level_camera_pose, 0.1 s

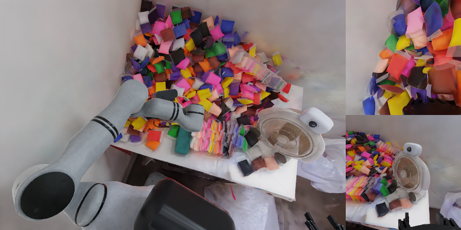R 459 588 -131, 11 60 79, 99 -3 -11, 64. L -120 734 276, -59 75 29, 79 47 39, 14. Camera 796, -1 94 35, 100 1 0
R615647217511560579599497489064 L470683319441575529579547539014

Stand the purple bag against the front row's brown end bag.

L470684319442576530580547538000
